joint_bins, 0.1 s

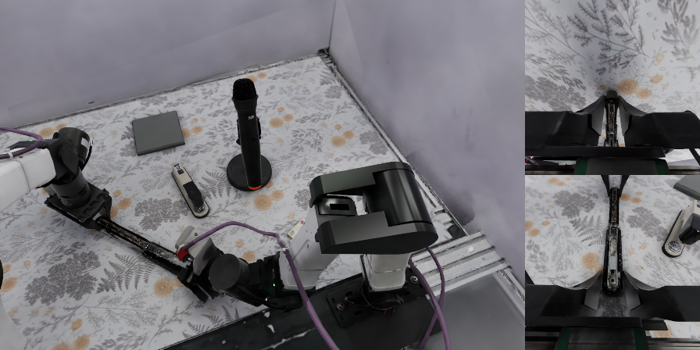R joints 74 101 24 53 28 12, 176 42 22, 67 65 -35, 69 -72 1, 41. L joints -16 113 79 -50 -12 -58, 358 209 25, 17 17 -97, 69 -73 -1, 28. Camera -124 -19 729, 55 -19 -82, -34 -94 -1

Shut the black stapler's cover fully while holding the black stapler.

128 128 128 128 128 128 0 128 128 128 128 128 128 64
